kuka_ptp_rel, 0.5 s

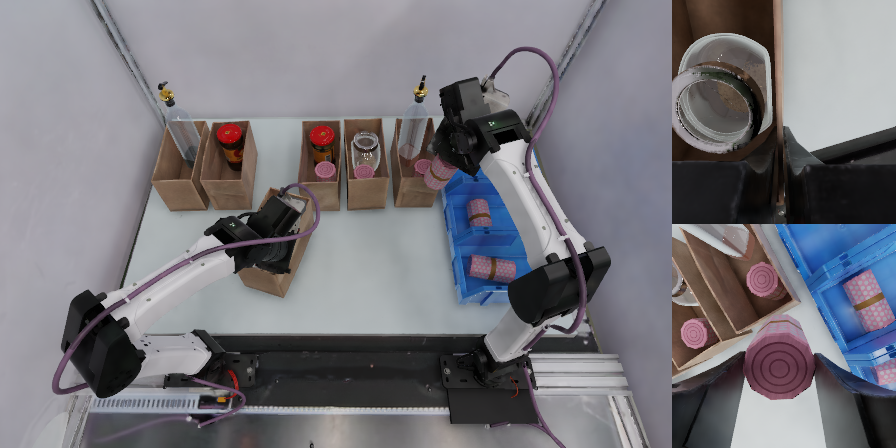R joints 18 96 106 -64 23 44, 392 -222 280, 64 -20 -74, -48 -86 -18, 56. L joints -41 72 56 -49 -9 -20, 209 145 132, 42 -16 -89, -32 -95 2, 3. Camera -170 7 951, 51 2 -86, 1 -100 -2

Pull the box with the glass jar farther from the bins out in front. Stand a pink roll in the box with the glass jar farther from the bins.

R: PTP_REL {A1 24.98, A2 6.07, A3 13.68, A4 -12.91, A5 4.35, A6 13.19}
R: GRIP(43.7)
L: PTP_REL {A1 9.05, A2 -2.39, A3 -0.08, A4 -6.15, A5 19.99, A6 40.54}
L: GRIP(0.0)
